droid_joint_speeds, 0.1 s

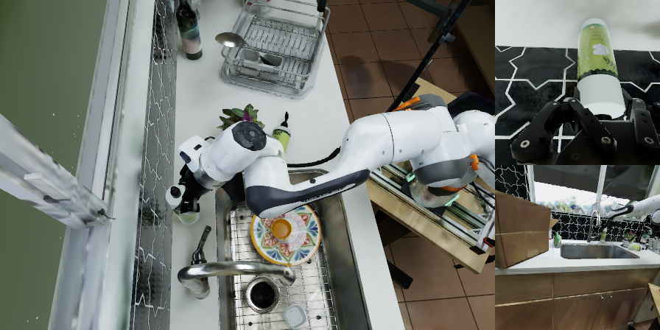R joints -31 45 -15 -58 12 135 0, 677 -582 415, 40 -39 -83, 70 71 0, 55. Camera 796 -246 1219, -35 -29 -89, -64 77 0

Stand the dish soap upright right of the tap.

[0.00, 0.00, 0.00, 0.00, 0.00, 0.00, 0.00, 0.60]
